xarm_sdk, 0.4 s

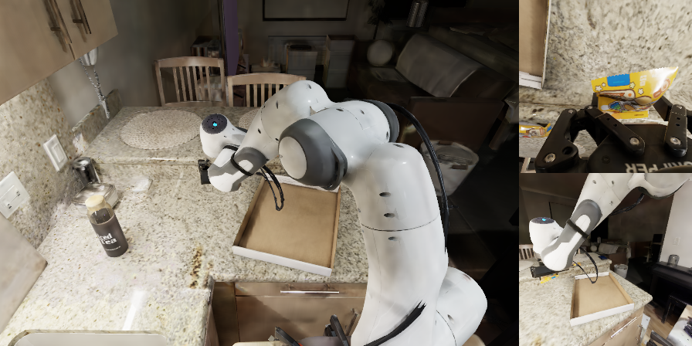R 659 378 137, 49 6 -87, -10 99 1, 79. Camera -204 271 807, 79 -4 -62, -5 -100 0
arm.set_servo_cartesian([659.3, 378.3, 137.3, 179.2, 29.5, -174.6])
arm.set_gripper_position(762)

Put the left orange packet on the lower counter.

arm.set_servo_cartesian([599.2, 389.3, 111.3, 180.0, 28.0, -174.1])
arm.set_gripper_position(372)
